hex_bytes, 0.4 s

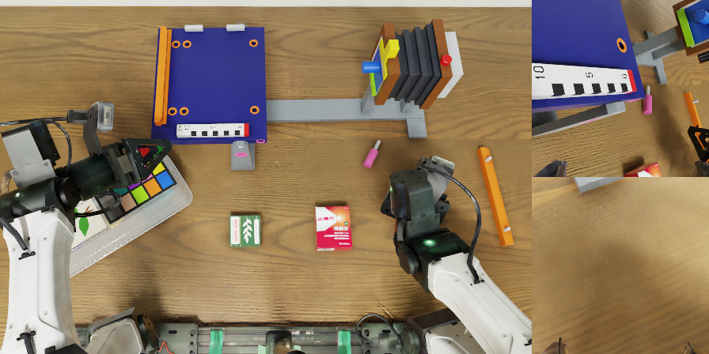R 293 812 260, 32 68 66, 91 -3 -41, 43. L -171 669 281, 74 38 56, 58 -78 -23, 46. Camera 890, 1 94 33, 100 -1 0

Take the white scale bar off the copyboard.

86CA2D8588C17177268A282985785D8166ED95C839
